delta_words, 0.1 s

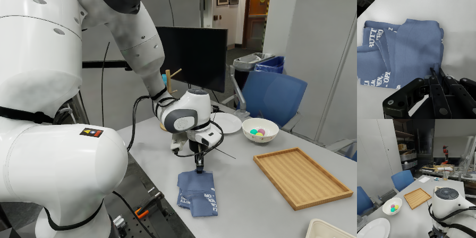R 47 583 584, 0 100 -3, 3 3 100, 9. Camera 631, -3 50 87, 100 7 0

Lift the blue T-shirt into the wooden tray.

R right 15 up 82 near 22 tipaway 2 tipleft 1 close 9
